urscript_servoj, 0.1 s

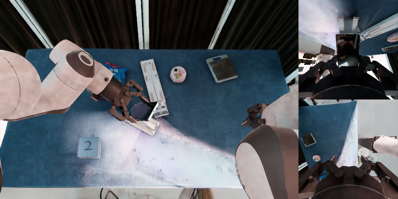R joints 1 -40 0 -153 0 112 46, 329 -247 312, -1 0 -100, -100 0 1, 85. L joints 11 22 -16 -124 -50 113 -82, 457 41 134, -33 -75 -58, 91 -41 0, 73. Camera 208 -5 843, 38 2 -92, 7 -100 1
servoj([0.0127, -0.7035, -0.0033, -2.6769, -0.0049, 1.9599, 0.7997]) # right
rq_move(0) # right
servoj([0.1898, 0.3895, -0.2836, -2.1671, -0.8671, 1.9636, -1.4347]) # left
rq_move(36) # left

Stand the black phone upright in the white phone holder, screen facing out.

servoj([0.1929, 0.3956, -0.2812, -2.1633, -0.8648, 1.9586, -1.4343]) # left
rq_move(156) # left
